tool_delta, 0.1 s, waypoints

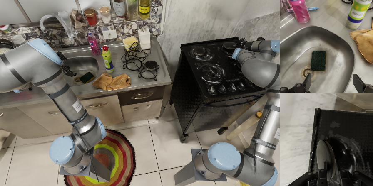R 726 908 1001, -32 65 69, 28 76 -59, 21. L -507 934 794, 38 84 38, 70 0 -71, 87. Camera 1159, -1 84 54, 100 2 0

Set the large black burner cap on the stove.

R500510506499499501514 L500501500500500500499
